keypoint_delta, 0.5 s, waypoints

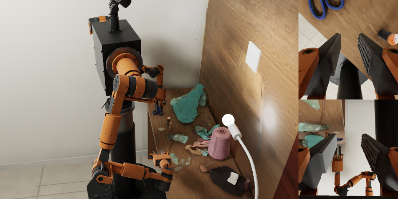R 48 1210 1245, -12 50 86, -99 0 -14, 38. L 68 1266 1728, 0 100 0, 82 0 -57, 25. Base. Camera 1359, 0 56 83, 100 0 0

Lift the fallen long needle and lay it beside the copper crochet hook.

R500500500504500501496500499 L500500500504500497497500502 B483483500
